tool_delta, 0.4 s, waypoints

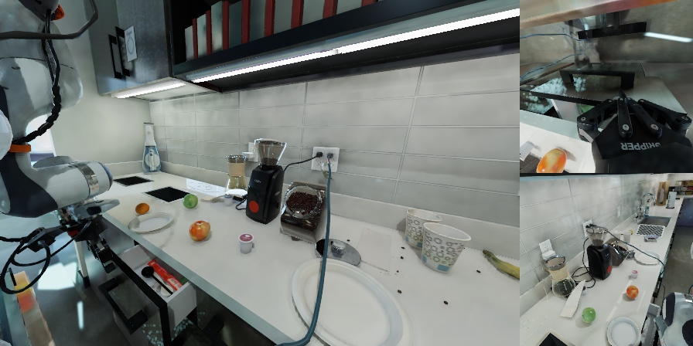R -448 410 432, 32 95 -3, -79 28 55, 0. Camera 355, 1 21 98, 100 -4 0

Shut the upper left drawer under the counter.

R454524533507460512499
